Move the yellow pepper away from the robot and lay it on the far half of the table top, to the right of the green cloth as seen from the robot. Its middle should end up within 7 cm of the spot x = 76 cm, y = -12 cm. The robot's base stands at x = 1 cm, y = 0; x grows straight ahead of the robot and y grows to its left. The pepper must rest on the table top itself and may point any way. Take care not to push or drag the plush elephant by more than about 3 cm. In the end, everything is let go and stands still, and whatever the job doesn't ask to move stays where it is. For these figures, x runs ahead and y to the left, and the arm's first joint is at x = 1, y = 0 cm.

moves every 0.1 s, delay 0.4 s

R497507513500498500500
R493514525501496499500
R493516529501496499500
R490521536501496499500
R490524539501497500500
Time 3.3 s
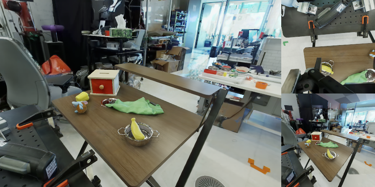C524 R452487328494600494433501574088e369399252

R489526543501497500500
R491521535
R491521536501498500500
R491520538501498500500
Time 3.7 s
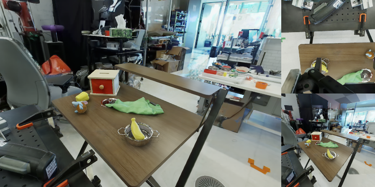C524 R450491335495600494429501571088e372398254

R490521543501497499500
R492517537
R492519539501498500500
R492520541501498500500
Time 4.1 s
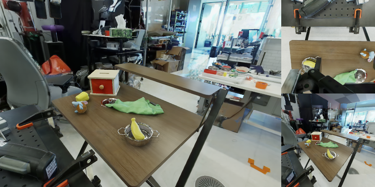C524 R447498346496600494426501568088e377396260

R491523545502498500500
R492519537
R492521538501498501500
R492522540501498501500
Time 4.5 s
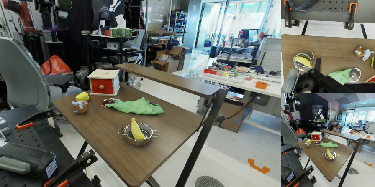C524 R445504354497600494424502565088e382395266

R491524544501497500500
R492520538
R492522538501498500500
R494523539501498499500
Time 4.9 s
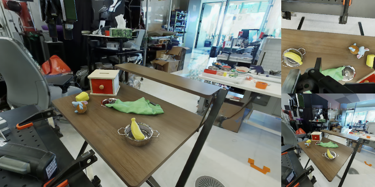C524 R442510364498600495422501562088e387394274

R494525542501497499500
R495521535500497498500
R495523536500497499500
R495525538500497498500
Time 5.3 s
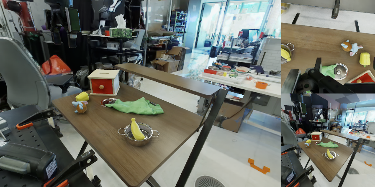C524 R439516375497600496420500560088e393395282

R494528542501497498500
R495523535
R494526536501497499500
R495527537501497499500
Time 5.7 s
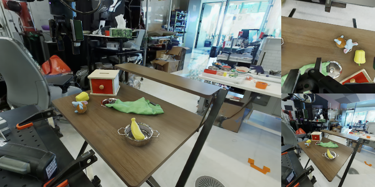C524 R437524385497600497417499556088e399398292

R494529540501497498500
R495525534
R495527535501497499500
R495530536501497499500
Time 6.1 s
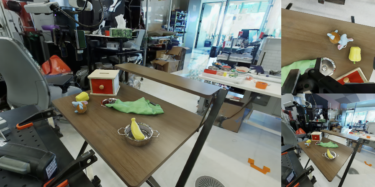C524 R434531395498600498415499553088e404401301

R495533538501496499500
R496528532501497499500
R496531531501498498500
R497534531501498498500
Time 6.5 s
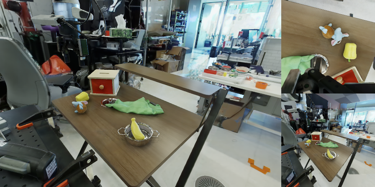C524 R432539403498600498413499550088e408407310

R498536532501497498500
R499531528501498498500
R501531523
R503528518
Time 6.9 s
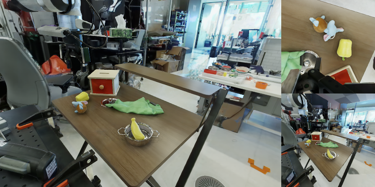C524 R430547411498600499412499547088e411412317

R504525514
R504521512
R504517510
R504513509
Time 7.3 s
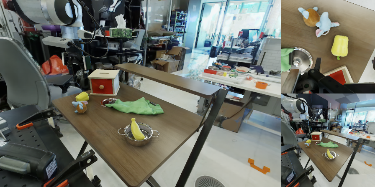C524 R428557418498600500410498544088e414420325

R504511508
R504510507
R504510507
R504510507
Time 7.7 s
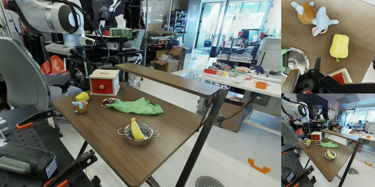C524 R428563420498600499410498544088e415424329

R504508506
R504505505
R504503504
R504501504
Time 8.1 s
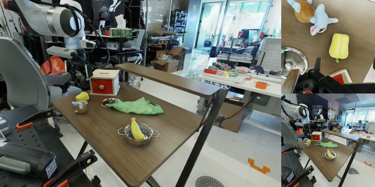C524 R428566421498600500410498544088e415427331

R505500503
R503500502
R502501501
hold
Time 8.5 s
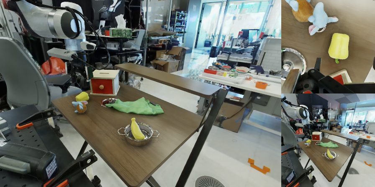C524 R428568422498600500410498544088e415428332

hold
hold
hold
hold
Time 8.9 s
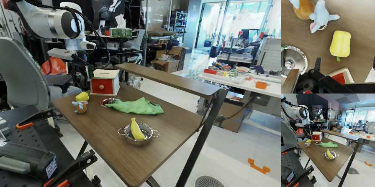C524 R429568423500600500411500545088e415428332

hold
R500513499500498500500
R500524499500497500500
R500532498500496500500
R500527499500497500500
R501524501
R501519502
R501516503500497500500
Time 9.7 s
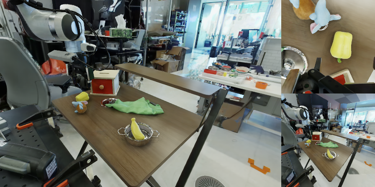C524 R429571422500600500410500544088e415430333

R501514502
R501513502
R501511501
R501511501
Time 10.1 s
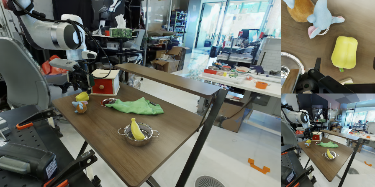C524 R429579422500600500410500543088e416434336

R501510501
R500509501
R500506501
R500504501
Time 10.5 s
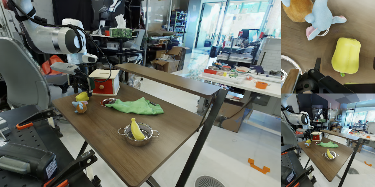C524 R429583422500600500409500542088e417437338

hold
hold
hold
hold
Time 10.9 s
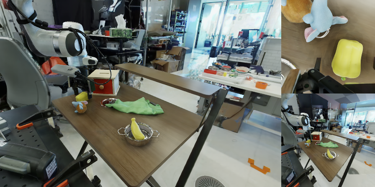C524 R429585422500600500409500542088e417439339

hold
hold
hold
hold
hold
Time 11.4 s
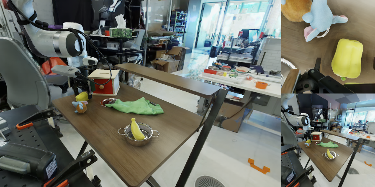C524 R429586422500600500409500541088e417439339

R500500500500500500460
R500500500500500500460
R500500500500500500460
R500499500500500501460
